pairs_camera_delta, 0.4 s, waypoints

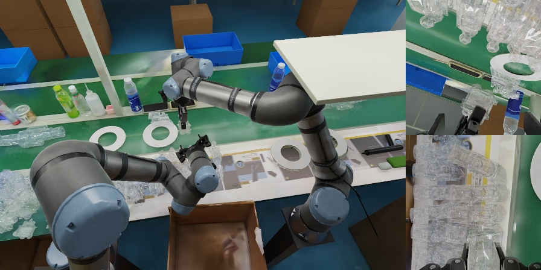R -95 -45 1041, 1 92 39, -22 -38 90, 30. L -55 28 960, -22 -38 90, -86 51 0, 87. Camera 960, 0 -63 -77

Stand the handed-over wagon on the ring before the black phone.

R: position x=-128 y=+39 z=+90 rotation rx=+21.5 ry=+14.9 rz=+8.9 grip=-30 | L: position x=+0 y=-1 z=+2 grip=+1
